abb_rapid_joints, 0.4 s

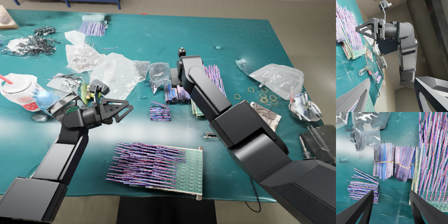R joints -34 0 37 -70 -17 -25 77, 644 -37 156, 35 6 -93, 15 -99 -1, 54. L joints 1 -21 -7 80 110 -31 -67, 482 153 225, 32 -94 11, -35 -1 94, 67. Torso joints 32. Base. Camera 219 24 651, 50 -1 -87, 2 -100 3
T_ROB_R: MoveAbsJ [-34.0,0.4,36.7,-69.7,-17.0,-25.3,77.0], vmax, fine, tool0;
T_ROB_R: g_MoveTo 54.3;
T_ROB_L: MoveAbsJ [1.1,-20.8,-6.9,79.8,109.7,-31.1,-66.6], vmax, fine, tool0;
T_ROB_L: g_MoveTo 67.3;
Set_torso [32.1];
Set_base [0.0,0.0,0.0];

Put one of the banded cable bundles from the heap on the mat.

T_ROB_R: MoveAbsJ [-38.5,-4.6,38.5,-56.0,-19.8,-28.8,69.1], vmax, fine, tool0;
T_ROB_R: g_MoveTo 56.2;
T_ROB_L: g_MoveTo 68.2;
